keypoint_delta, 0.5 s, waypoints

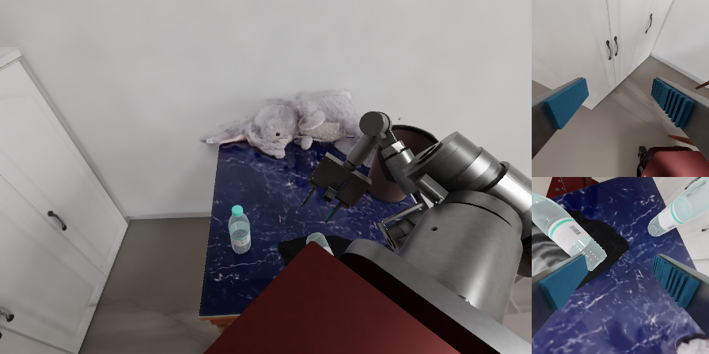R 159 619 463, -44 86 -24, -82 -28 49, 74. L -601 716 -5, -53 66 53, 70 -1 72, 74. Base. Head -46 46. Camera 784, 1 72 70, 100 -1 0

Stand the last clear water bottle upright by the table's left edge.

R520504402579520623541534542 L500500500 B500500500
